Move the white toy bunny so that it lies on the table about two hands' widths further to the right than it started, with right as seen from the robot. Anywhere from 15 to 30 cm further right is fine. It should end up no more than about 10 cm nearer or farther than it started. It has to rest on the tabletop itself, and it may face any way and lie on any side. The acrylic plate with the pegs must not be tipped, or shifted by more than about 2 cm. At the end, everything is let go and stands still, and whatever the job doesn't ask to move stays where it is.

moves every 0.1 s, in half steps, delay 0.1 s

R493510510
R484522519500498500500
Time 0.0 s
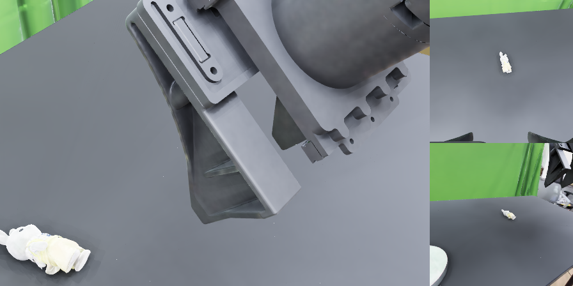C538 R504559319443571541559501580074

R468540535499494497500
R457562548497492494500
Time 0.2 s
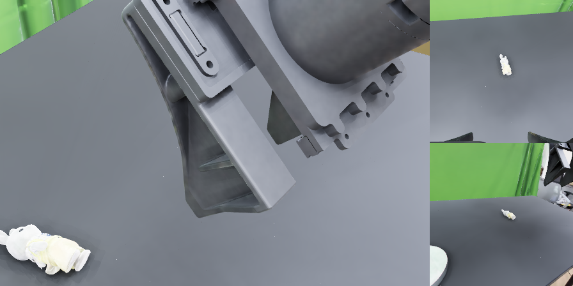C538 R502559321442570542559501581074

R457574548496490491500
R455574549497488492500
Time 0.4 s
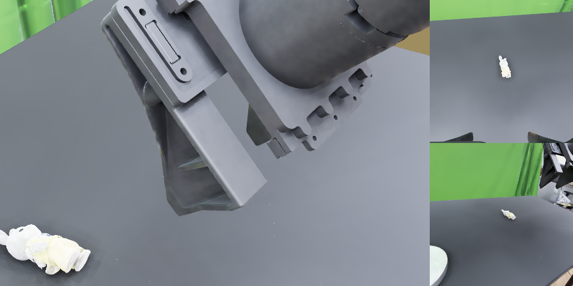C538 R499565325444572540559501581074

R452566549500488496500
R451566551499488497500
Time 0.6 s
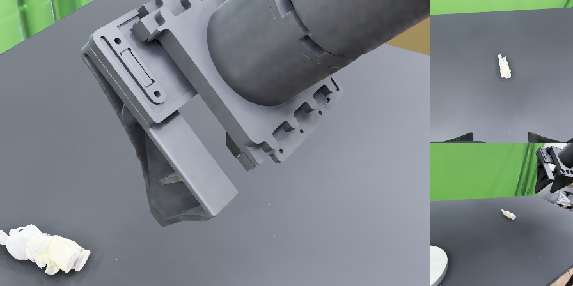C538 R497568327444573539557500582074

R447568554499488497500
R445566555499486497500
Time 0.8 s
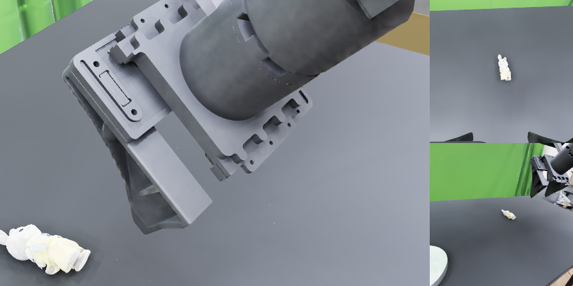C538 R493575332444574537556500583074

R445562555501486498500
R446566553501486498500
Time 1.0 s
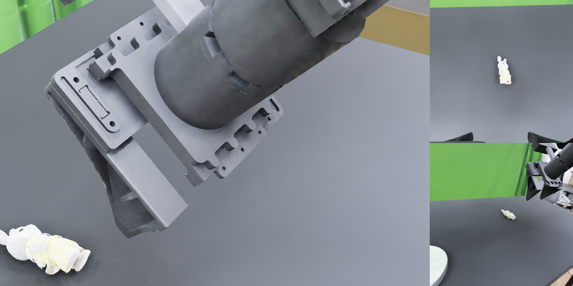C538 R488579336444575536554500584074

R447570549499488497500
R449570546499488497500
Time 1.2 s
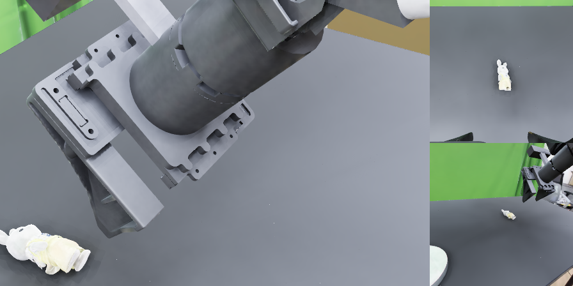C538 R485582339443575535552499585074

R454570541499488497500
R459566535499488497500
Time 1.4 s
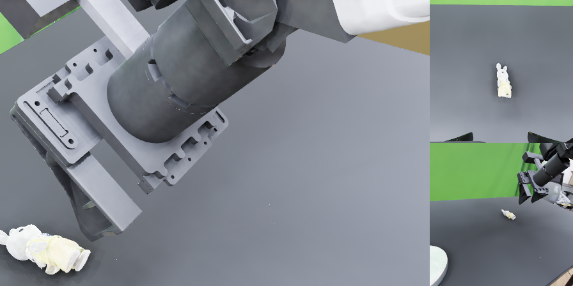C538 R480588343443575534550499587074

R466560532498490495500
R474550525497492496500
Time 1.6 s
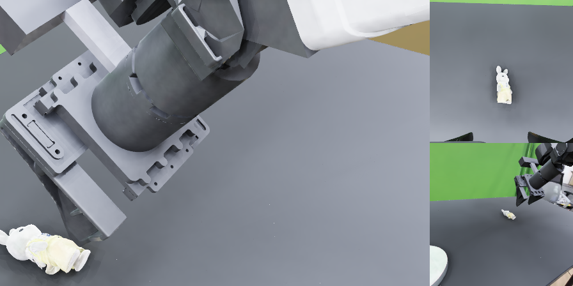C538 R477591345443575533548499588074

R481546519497492496500
R486546513497494496500
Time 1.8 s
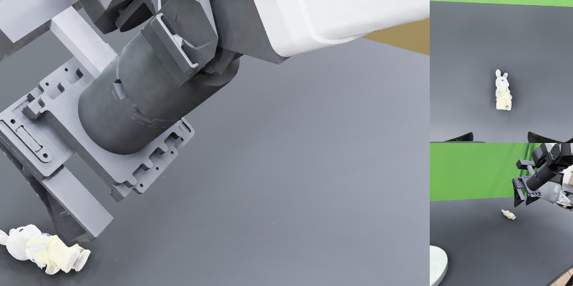C538 R475593347442575532547499588074

R487546511498494495500
R490546511497494494500
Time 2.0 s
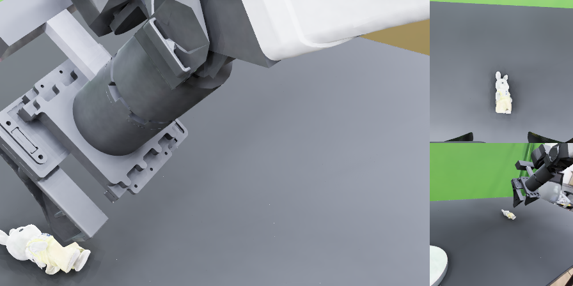C538 R474594348442575532547498588074

R491546509497494494500
R493540505496496495500
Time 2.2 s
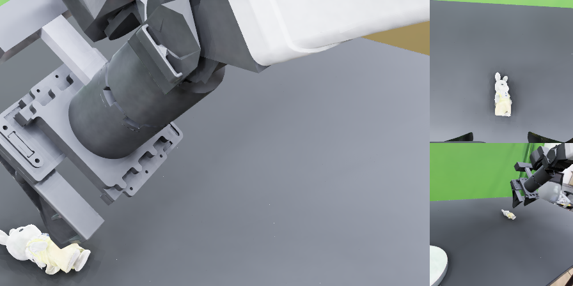C538 R473595348442575532547498589074

R494542503496496495500
R494544503496494495500
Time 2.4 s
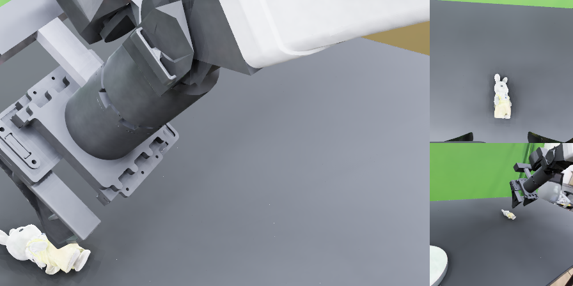C538 R473596349442575532546498589074

R494544503496494495500
R496540500494496495500
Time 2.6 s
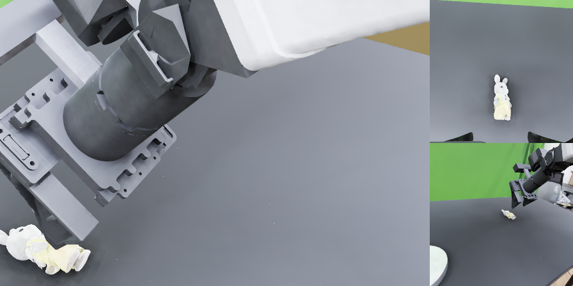C538 R472596350442575532546498589074

R498536499494496495500
R501532498496496495500
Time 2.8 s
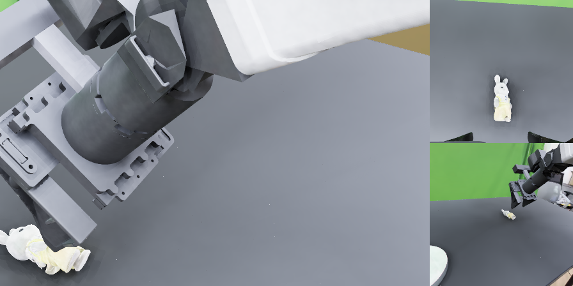C538 R471597350441575532546498589074

R502534496495496493500
R505538496495496493500
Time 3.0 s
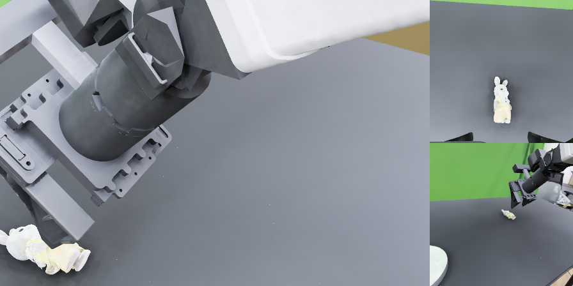C538 R471597350441574532546498589074

R505534496495496493500
R505522496496498495500
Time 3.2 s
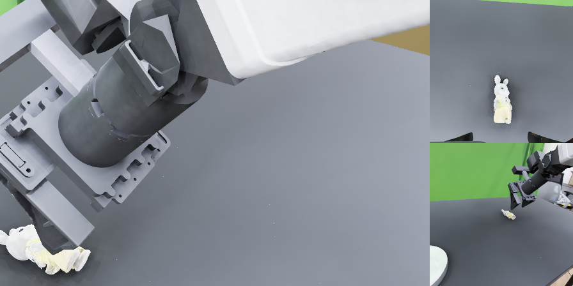C538 R471600350442576530545498589074

R505510496
R505502498
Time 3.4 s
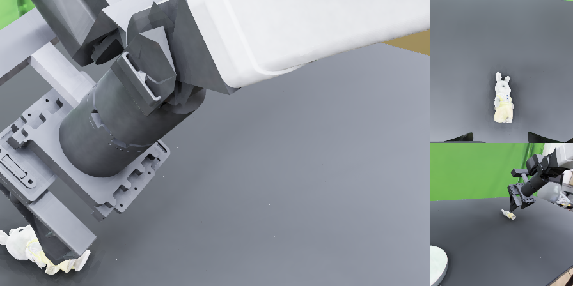C538 R471601350443576529544499590074

R505502498
R505502498
R505502498
R505502498
R505502498
R505502498
R504502497
R504502497
R502502496
R494516503
R486530511
R470548518
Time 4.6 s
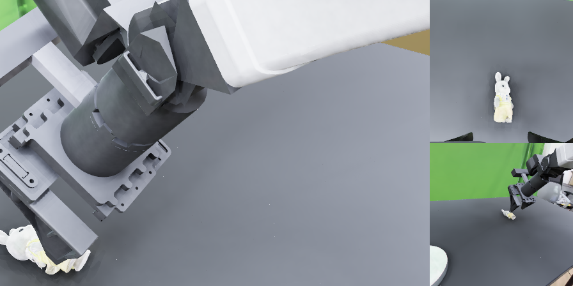C538 R472602350443577529544499590074

R456560529
R447552533
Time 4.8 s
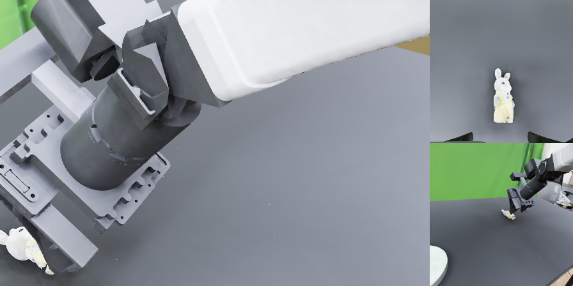C538 R471609350446580527544500590074

R441536535507500508500
R443516531508500511500
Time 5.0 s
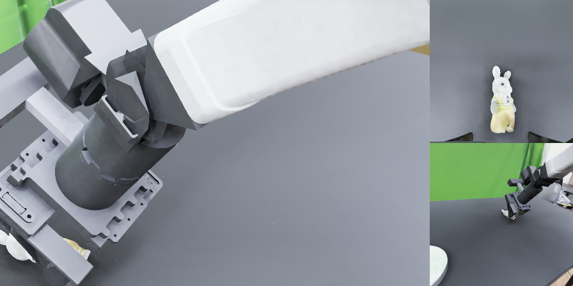C538 R469615352447581526544501590074

R446508530510502512500
R453500525510502512500
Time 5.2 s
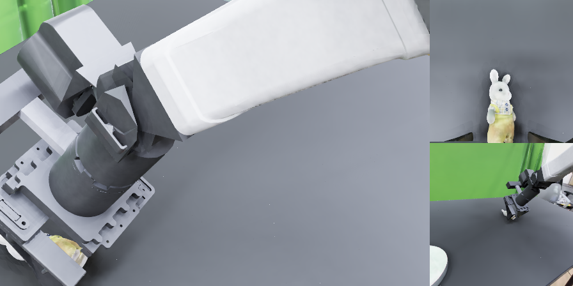C538 R467616353446580526544500590074

R459500522509502509500
R467498516507502508500
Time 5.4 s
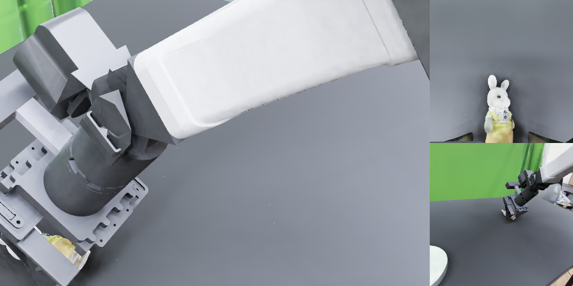C538 R466617355445579527544500590074

R469494516507502508500
R473492513507502508493
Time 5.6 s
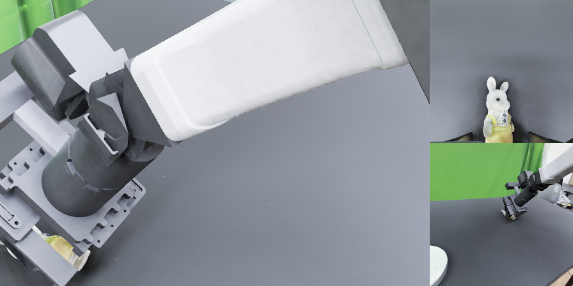C538 R465617355445579527544500590074

R474490511507502508493
R474492511505502507487
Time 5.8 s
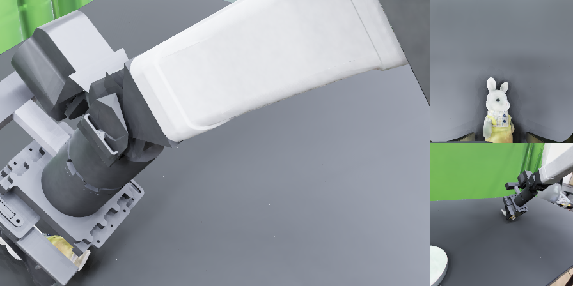C538 R465617355445579527544500590067

R474492511506502505487
R478492509506502505487
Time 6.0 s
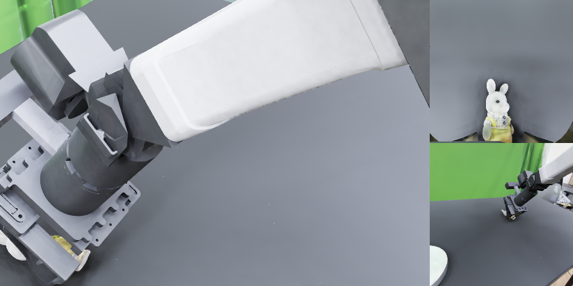C538 R464617356444578528544500590054

R485494503504502505487
R492498498502500501487
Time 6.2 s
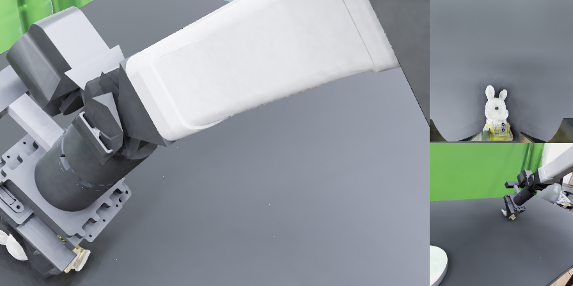C538 R462616357443577529544500590043

R496500498500500500487
R502502501501500498487
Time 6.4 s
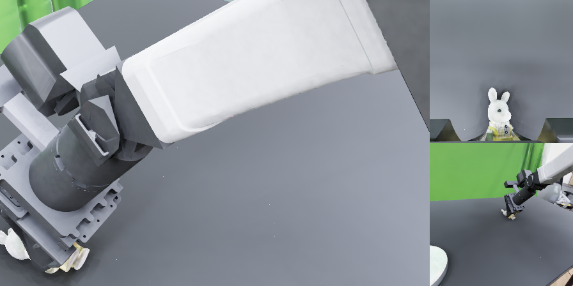C538 R461616356442576529544500590033

R504502502501502498487
R504502502501502498487
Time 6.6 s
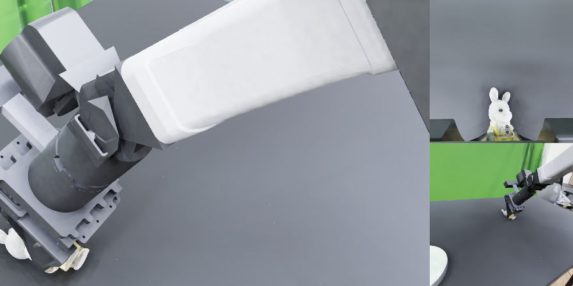C538 R461616356442576529544499590030

R504502502501500498493
R502502501501500498493
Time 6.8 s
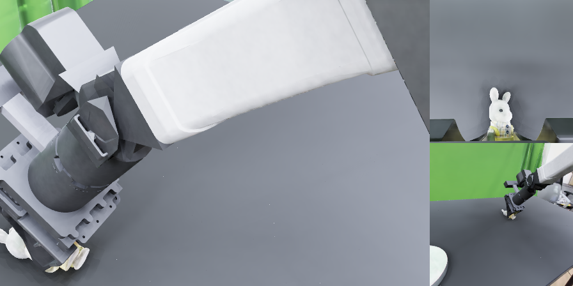C538 R461616356442576529545499590030

R502494501500500500493
R502488501
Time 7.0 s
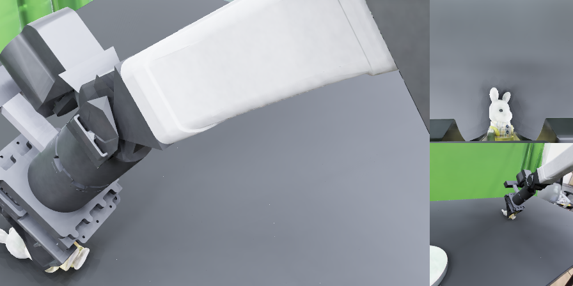C538 R461616356443576530545499589030

R504470502
R504452505
R510442507
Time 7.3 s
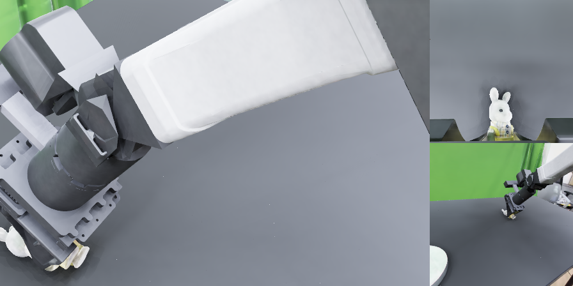C538 R461615357443576530545499589030

R513438509
R519444507
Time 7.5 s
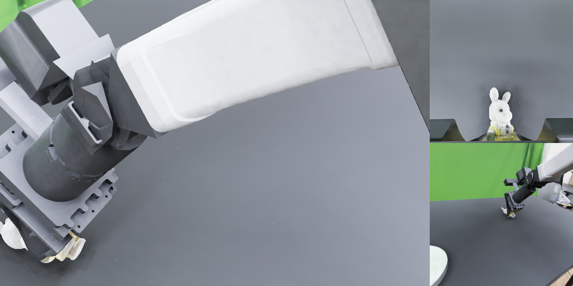C538 R460613357443576530545499589030

R518446505
R516450504
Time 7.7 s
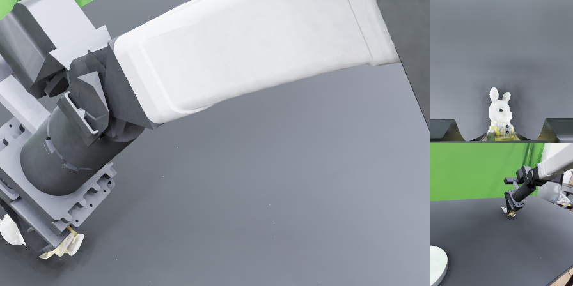C538 R461612357443577529545499589030

R516452504
R512450506
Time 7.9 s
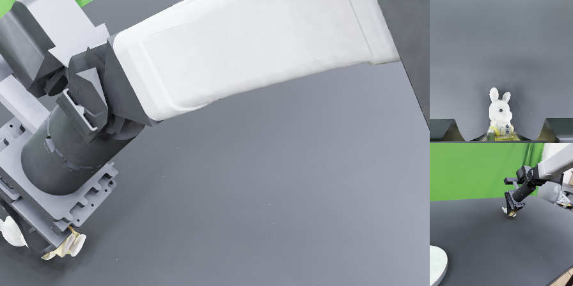C538 R461612357444578529545499589030

R512450506
R510450507
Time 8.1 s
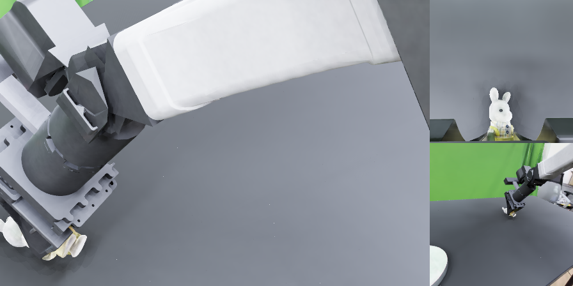C538 R461613357444578528545499589030

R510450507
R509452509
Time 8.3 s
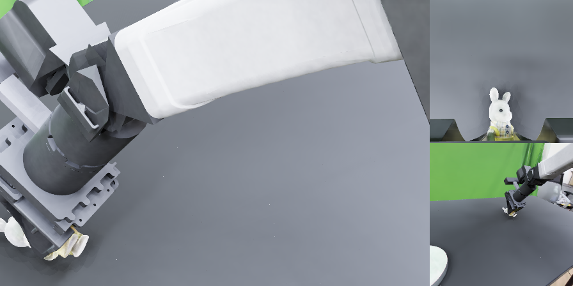C538 R462612357445578528545499589030

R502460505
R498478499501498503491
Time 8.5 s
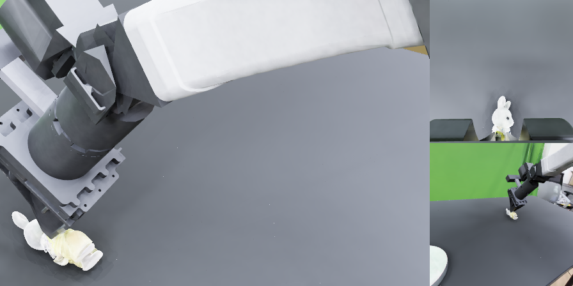C538 R463608358444577530546498589020

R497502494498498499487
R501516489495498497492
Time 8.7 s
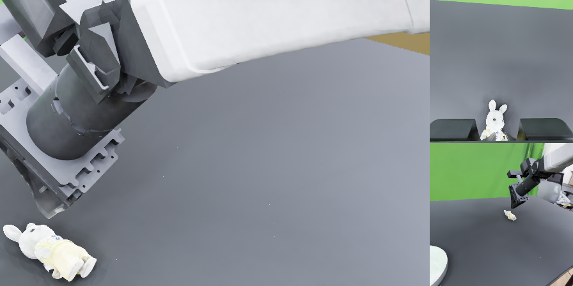C538 R462604359442575532545498589001

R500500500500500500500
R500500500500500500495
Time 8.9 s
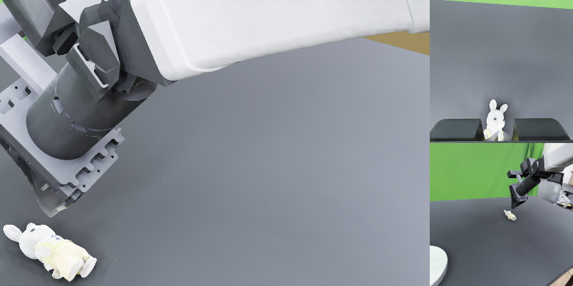C538 R463604359442576531545498589000

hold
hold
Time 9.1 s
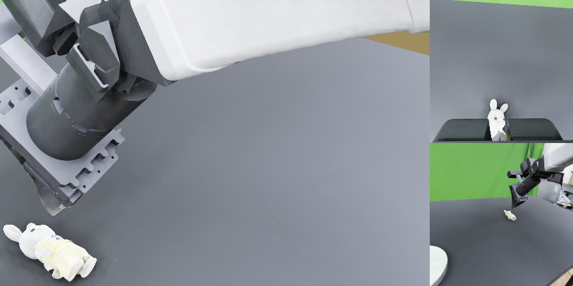C538 R463604359442576531545498589000

R505498496500504500540
R510494489500508500540
R524490472498518499540
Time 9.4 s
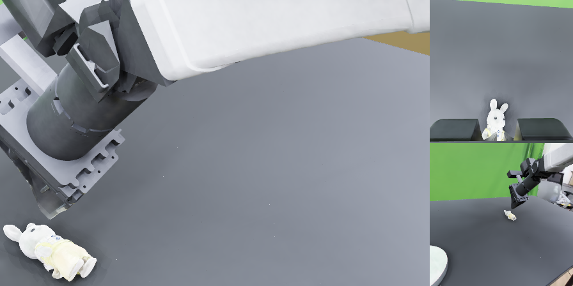C538 R463604359442576531545498589030

R535488459498524499540
R533494467498524499526
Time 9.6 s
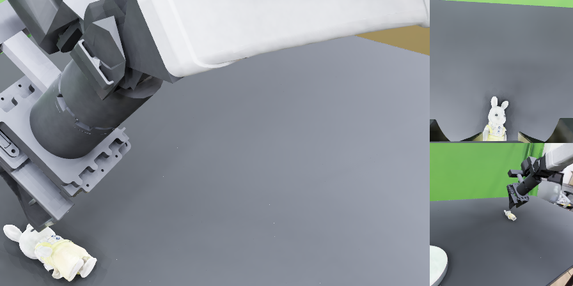C538 R466602356444577531548499587059

R522496471500524500514
R516502474502524501500
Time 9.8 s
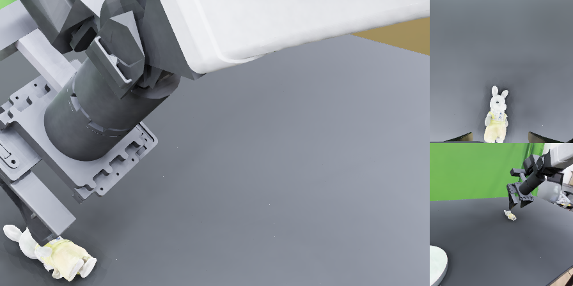C538 R468600354445577533552500585075

R519506472500524500500
R514506478502522501500
